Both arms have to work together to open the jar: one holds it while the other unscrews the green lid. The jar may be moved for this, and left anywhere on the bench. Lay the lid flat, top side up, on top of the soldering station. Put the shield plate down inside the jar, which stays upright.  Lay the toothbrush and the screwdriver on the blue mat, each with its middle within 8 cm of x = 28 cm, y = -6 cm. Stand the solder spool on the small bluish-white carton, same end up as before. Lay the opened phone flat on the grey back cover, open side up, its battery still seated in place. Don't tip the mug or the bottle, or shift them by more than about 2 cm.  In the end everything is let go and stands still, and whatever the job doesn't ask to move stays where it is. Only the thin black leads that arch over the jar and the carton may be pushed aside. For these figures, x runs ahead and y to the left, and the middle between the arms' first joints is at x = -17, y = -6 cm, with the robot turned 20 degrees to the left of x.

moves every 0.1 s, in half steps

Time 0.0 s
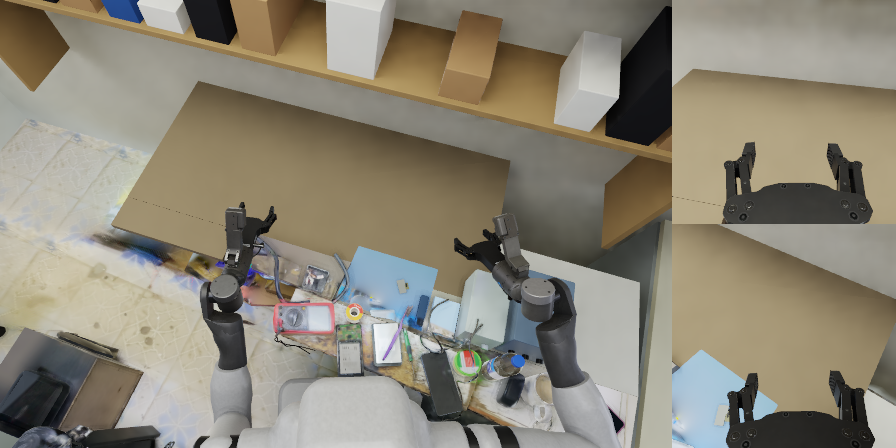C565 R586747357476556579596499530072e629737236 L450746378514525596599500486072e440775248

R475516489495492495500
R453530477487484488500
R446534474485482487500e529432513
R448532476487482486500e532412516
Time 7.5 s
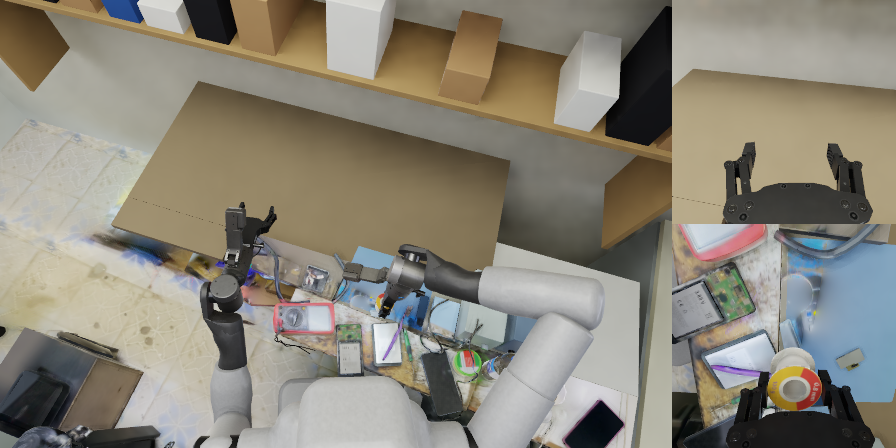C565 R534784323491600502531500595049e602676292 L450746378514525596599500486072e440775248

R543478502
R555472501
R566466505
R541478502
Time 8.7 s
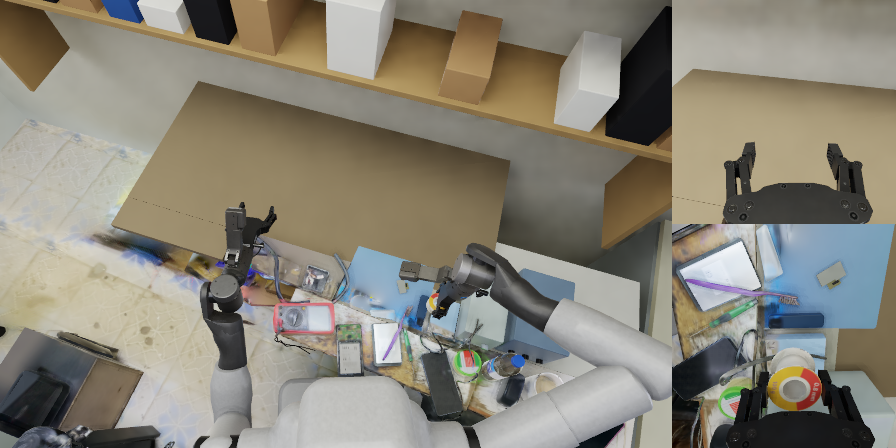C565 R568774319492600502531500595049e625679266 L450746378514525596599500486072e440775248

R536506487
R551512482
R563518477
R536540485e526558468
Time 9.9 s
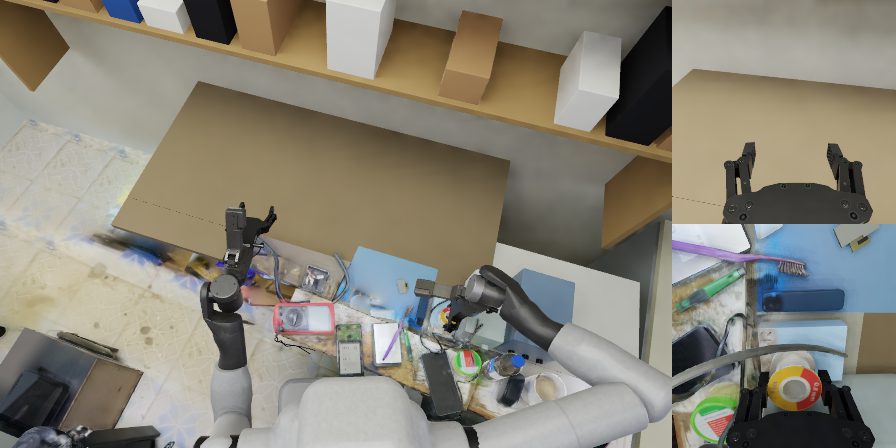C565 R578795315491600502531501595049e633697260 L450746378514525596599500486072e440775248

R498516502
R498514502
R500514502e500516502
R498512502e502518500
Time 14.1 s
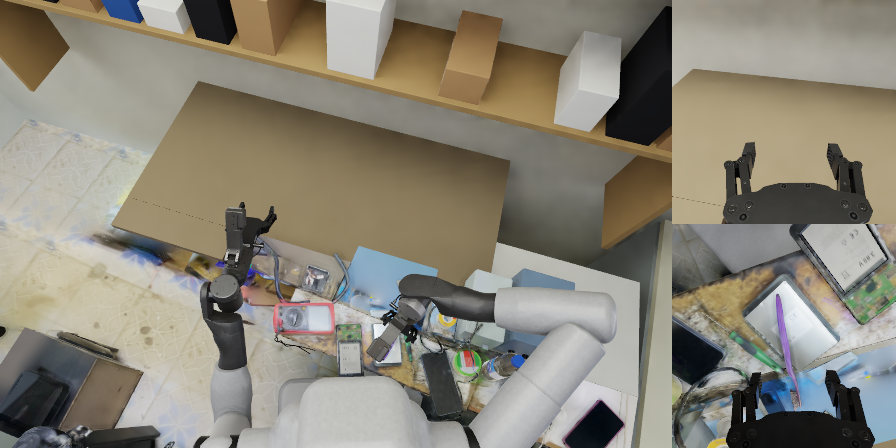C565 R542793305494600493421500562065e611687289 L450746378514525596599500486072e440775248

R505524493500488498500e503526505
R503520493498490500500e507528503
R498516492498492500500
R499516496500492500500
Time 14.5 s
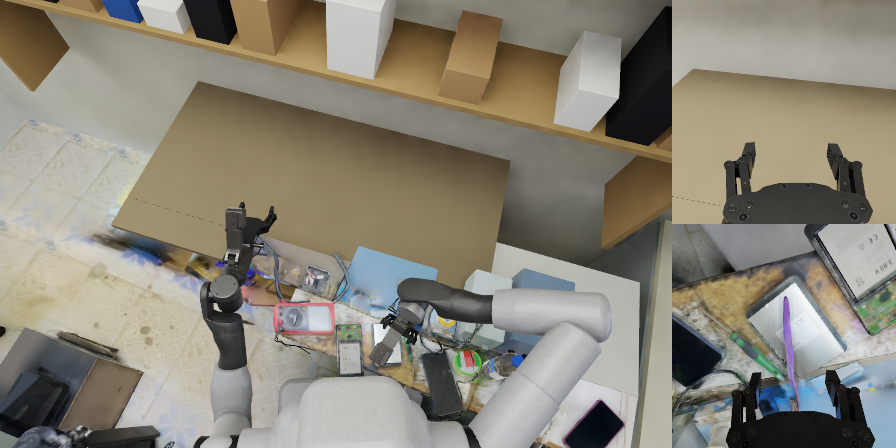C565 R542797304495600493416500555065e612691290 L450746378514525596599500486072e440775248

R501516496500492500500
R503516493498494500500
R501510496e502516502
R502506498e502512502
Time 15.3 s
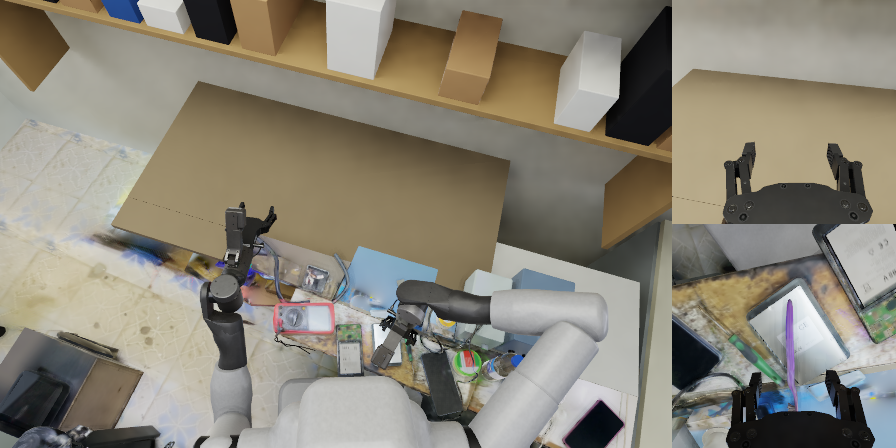C565 R543800304495600493414500552059e611693290 L450746378514525596599500486072e440775248

R502532498500498498460
R501534496498498500469
R502528498498498500489e501526504
R504522497e502526502
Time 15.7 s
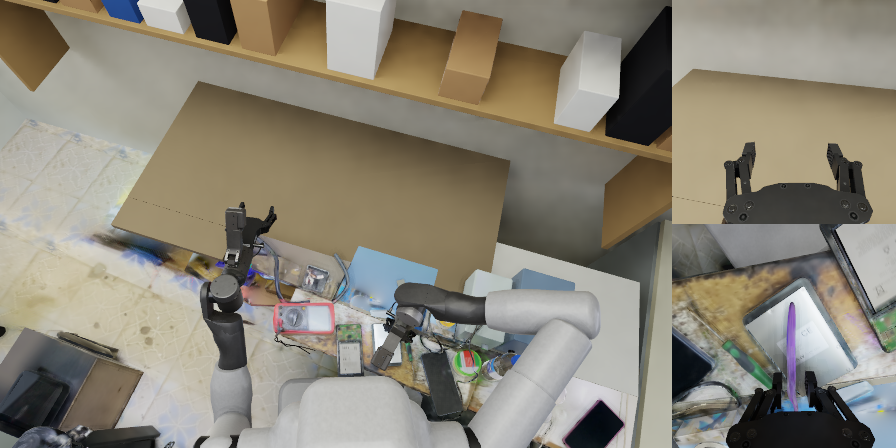C565 R543805304496600492414500550023e610696292 L450746378514525596599500486072e440775248

R499518496
R500516500
R500516500
R502516498500498500500
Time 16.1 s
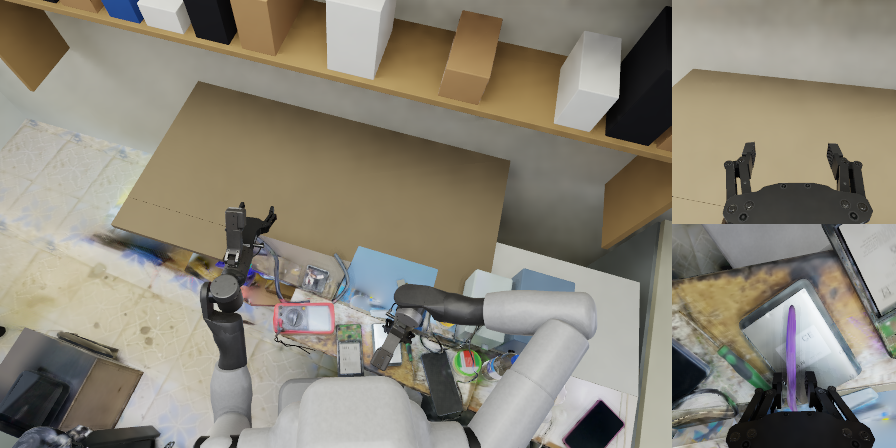C565 R543808304495600492414500551023e610699292 L450746378514525596599500486072e440775248

R502514498
R502508498e502516500
R500504498e504514499
hold
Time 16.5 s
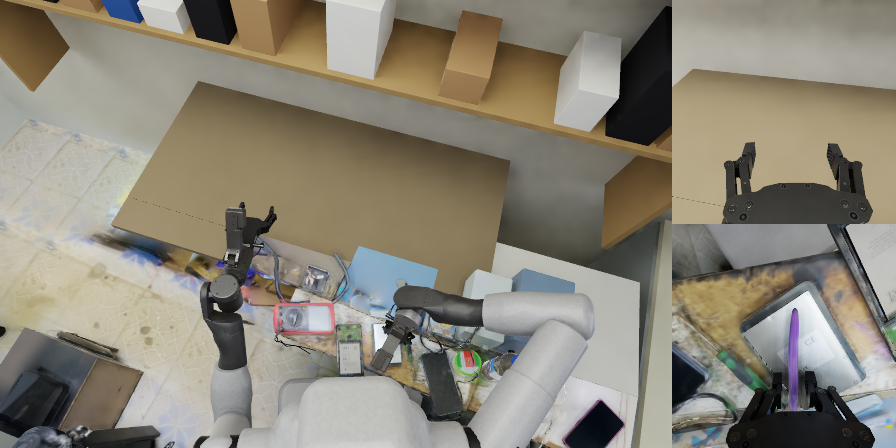C565 R543810303495600492413500550023e611701292 L450746378514525596599500486072e440775248

hold
R502500500500500498476
R502500500500500498476
R500500500500500500488
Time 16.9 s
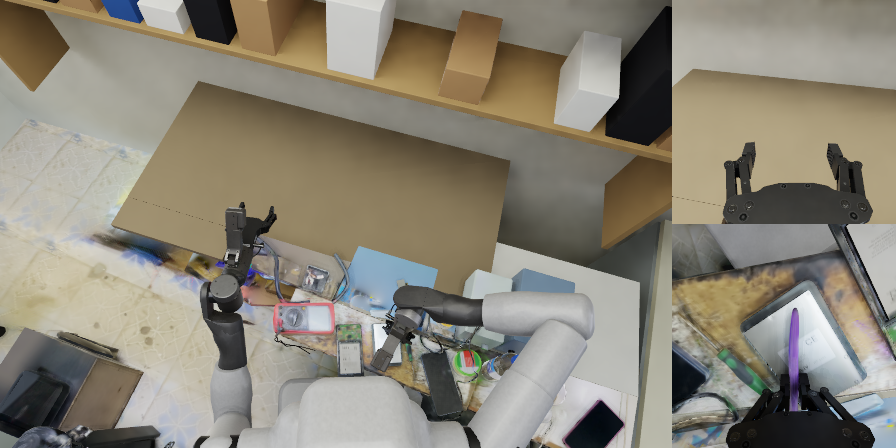C565 R543810303496600492413500550009e610700292 L450746378514525596599500486072e440775248

R500500500500500500491
R500500500500500500491
R500500500500500500491
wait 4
R493460516500498500491
R487422529500494500491
R475438558504492501491
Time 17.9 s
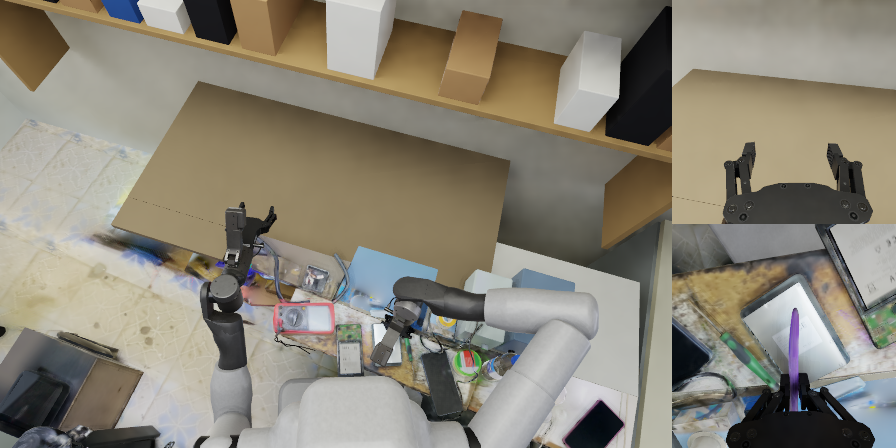C565 R541801307496600491412501547009e610697292 L450746378514525596599500486072e440775248

R471476569504492501491
R471494571502490500491
R483498540
R482500542500496500491
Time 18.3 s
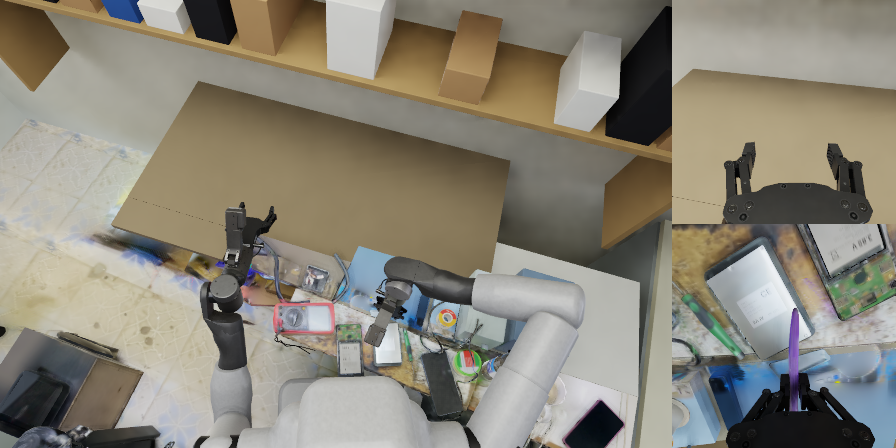C565 R536799318496600492409500542009e603696297 L450746378514525596599500486072e440775248

R476504554498492500491e452492528
R469502571500490500491e443492532
R487502545
R486506544502496498491
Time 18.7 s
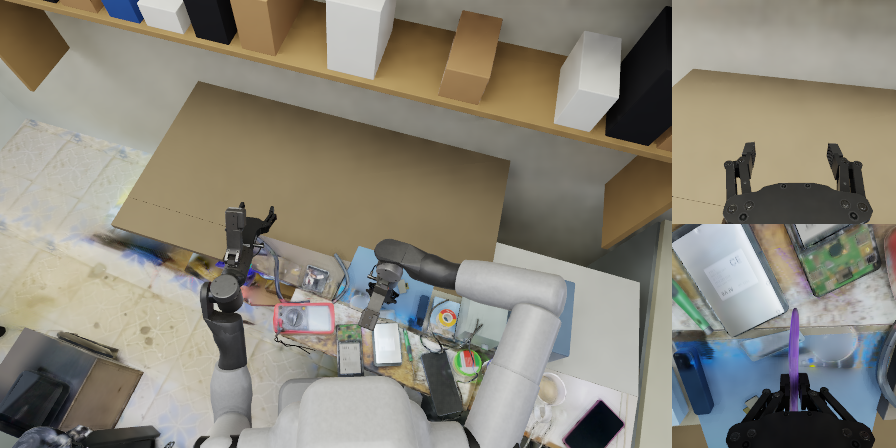C565 R532800328496600492407500538009e596695301 L450746378514525596599500486072e440775248

R478508551500492500491
R473506560500492500491
R482504542e458500514
R489518525e467502511
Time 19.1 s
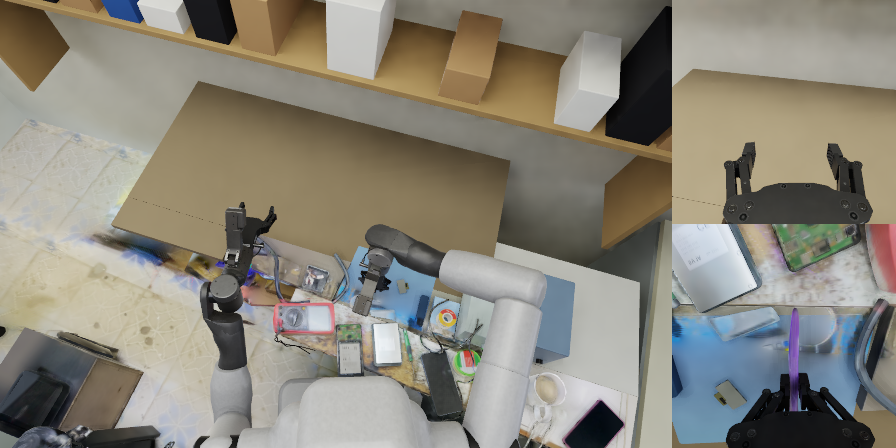C565 R527801337497600491406500533009e588697305 L450746378514525596599500486072e440775248

R497528517502498498491
R500532512
R498526509
R499520506500498500491
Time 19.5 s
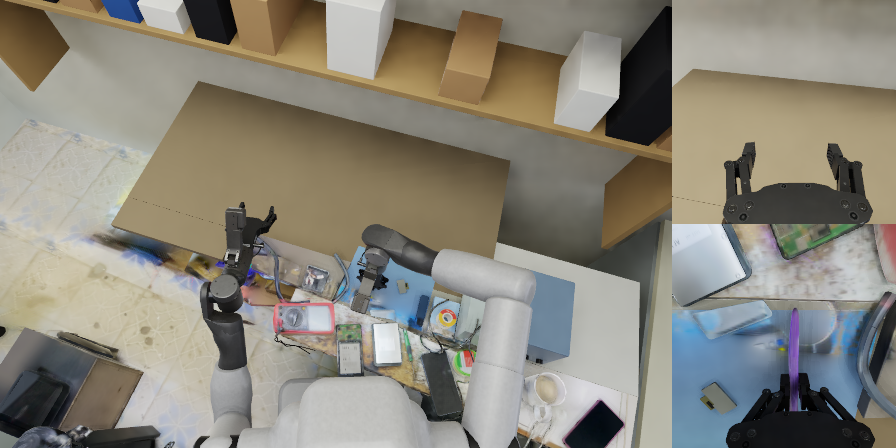C565 R526806340497600492405500532009e583700306 L450746378514525596599500486072e440775248

R499516504
R499516504
R499516506
R499516506
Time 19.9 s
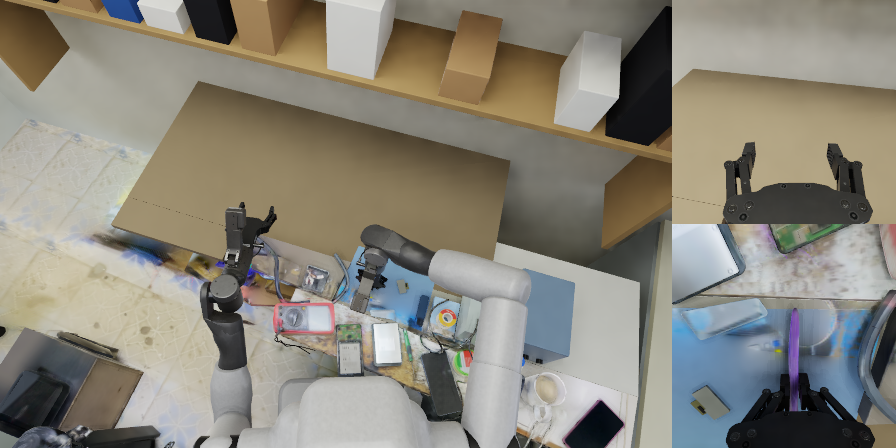C565 R526809341497600492405500532009e582702307 L450746378514525596599500486072e440775248

R501512504
R500508500
hold
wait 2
R502500500500498500519
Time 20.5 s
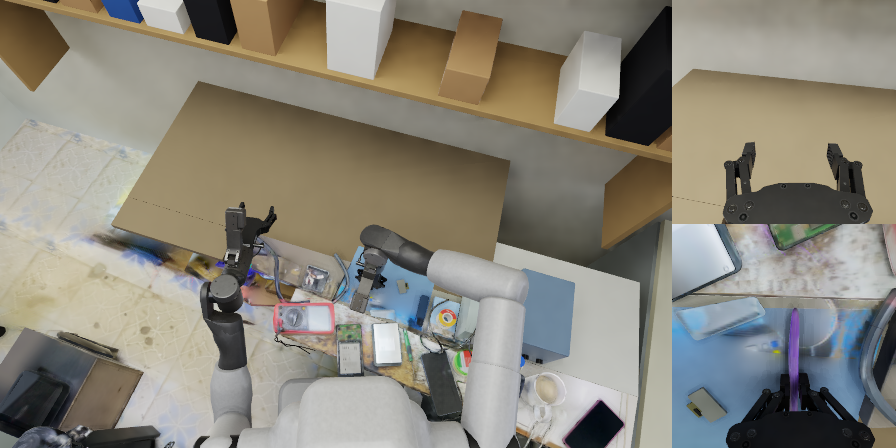C565 R526810342497600492405500532010e581703307 L450746378514525596599500486072e440775248

R502500500500498500519
R500500500500500500515
hold
hold
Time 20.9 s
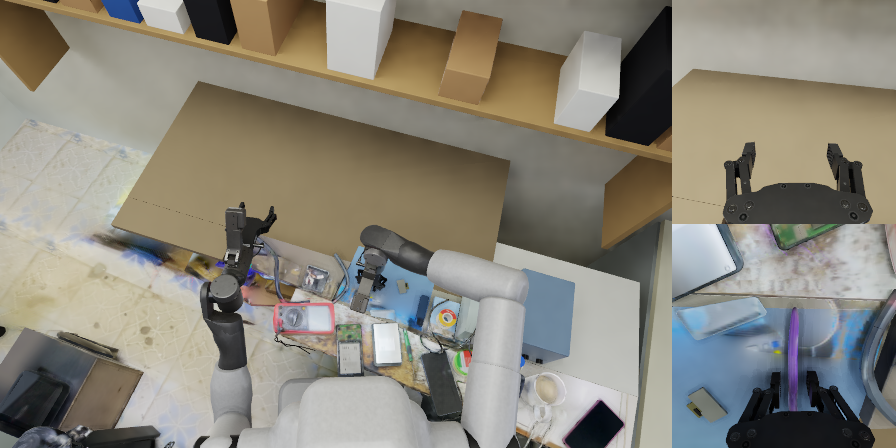C565 R526811342497600492405500531027e582702307 L450746378514525596599500486072e440775248

hold
R502456489500496500500
R506416476500492500500
R510432459502486502500
R513472440502482502500
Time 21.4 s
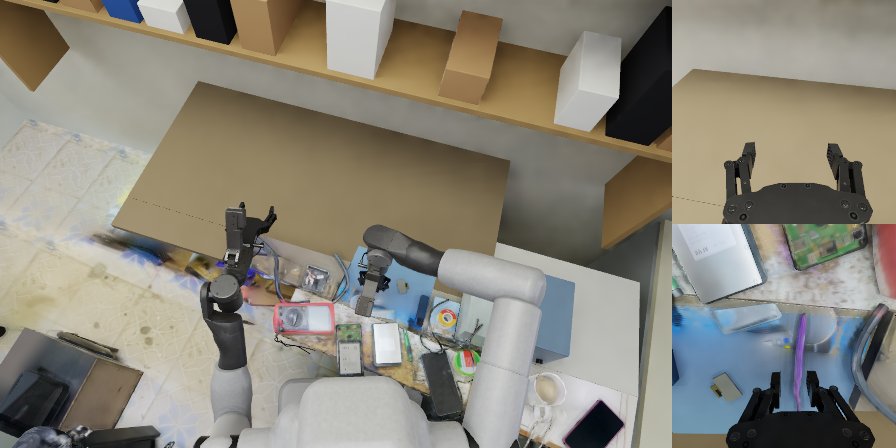C565 R527800335498600492403500524027e587695305 L450746378514525596599500486072e440775248

R516494426500478500500
R511496453500486500500
R511498453500488500500
R515498442502484500500
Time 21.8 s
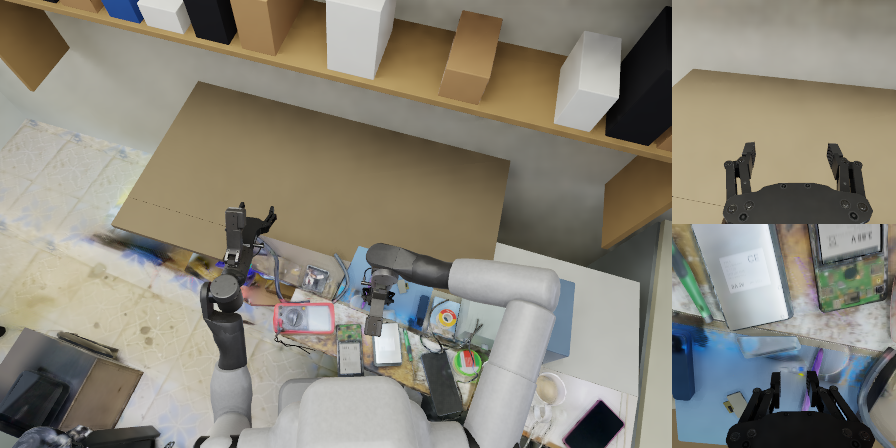C565 R530799324499600493401500513027e592692302 L450746378514525596599500486072e440775248

R518498427500478500500
R511498453500486500500
R513500453500486500500
R517500442502482500500
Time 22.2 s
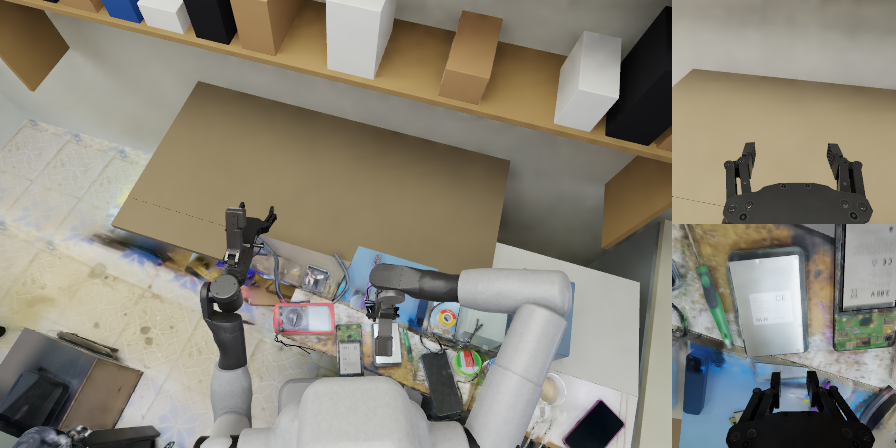C565 R532799315500600493400500502027e596690300 L450746378514525596599500486072e440775248

R520498425500480500500
R511498453500488500500
R522500459500490500500
R540502453502490500500
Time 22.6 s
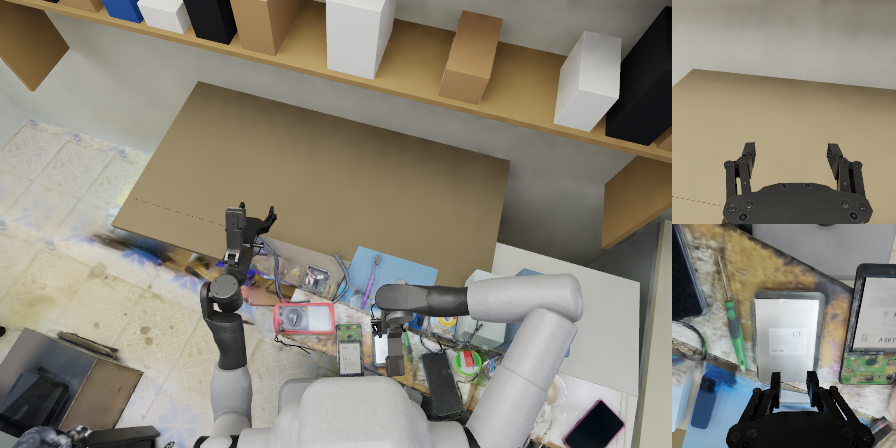C565 R536799304501600494400500492027e601689297 L450746378514525596599500486072e440775248

R546504444500488500500e555516467
R529502464500492500500e542522475
R526502477
R530502486
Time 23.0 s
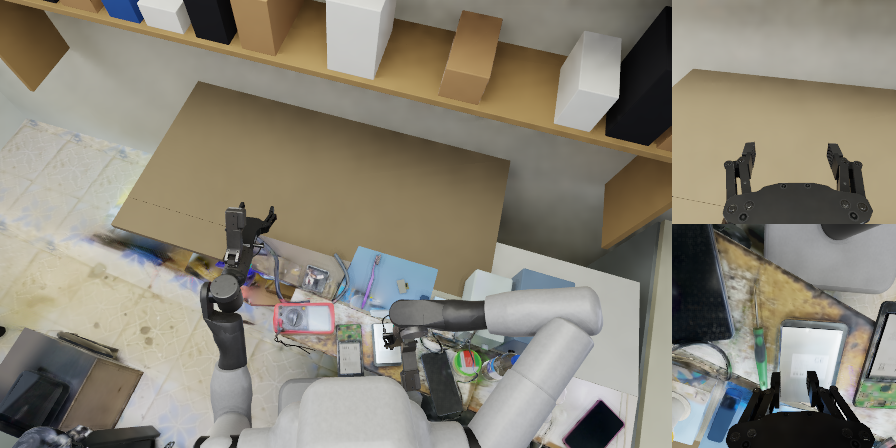C565 R544800296501600494401500486027e610692291 L450746378514525596599500486072e440775248

R534504485
R526502489e533518473
R521502492e530520476
R515502491
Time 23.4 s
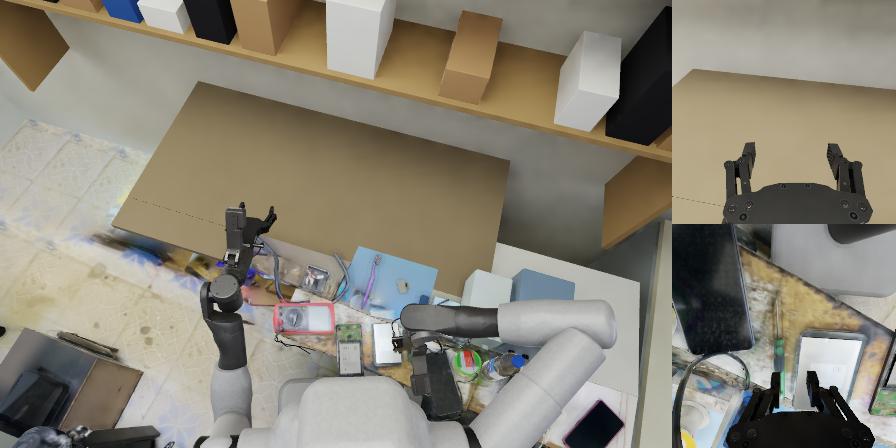C565 R550801294501600494401500486027e616694287 L450746378514525596599500486072e440775248

R513500493
R515500493
R515502495
R515502495e519514482
